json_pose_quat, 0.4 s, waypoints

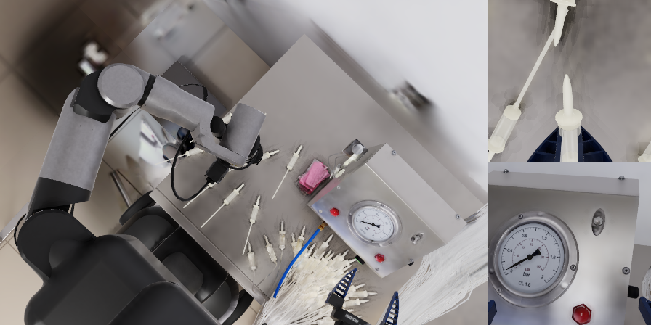R 338 -326 210, 93 25 -28, 26 -97 -1, 102. L 360 121 50, 0 0 -100, -14 99 0, 10. Camera 287 50 1232, 4 3 -100, 70 -71 1
{"right": {"position": [0.338, -0.326, 0.210], "rotation": [0.081, -0.792, -0.101, -0.596], "gripper": 0.102}, "left": {"position": [0.360, 0.121, 0.050], "rotation": [0.001, -0.071, 0.997, 0.001], "gripper": 0.010}}

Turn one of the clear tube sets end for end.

{"left": {"position": [0.345, 0.121, 0.032], "rotation": [-0.001, 0.003, 1.000, -0.001], "gripper": 0.000}}
